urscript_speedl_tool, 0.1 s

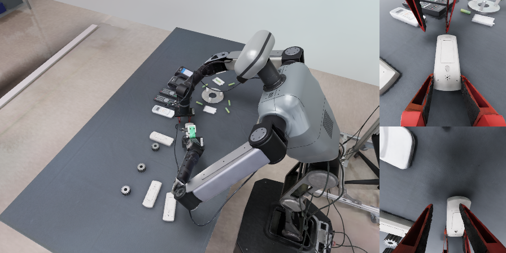R -27 1125 984, -1 100 1, 100 0 9, 44. L 12 1153 880, -8 64 77, 100 1 9, 49. Camera 1167, 0 76 64, 100 0 0

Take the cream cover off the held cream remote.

speedl(in_tool([-0.014, 0.004, 0.021, 0.00, 0.00, 0.00]), a=5) # right
rq_move(140) # right
speedl(in_tool([0.000, 0.000, 0.000, 0.00, 0.00, 0.00]), a=5) # left
rq_move(242) # left
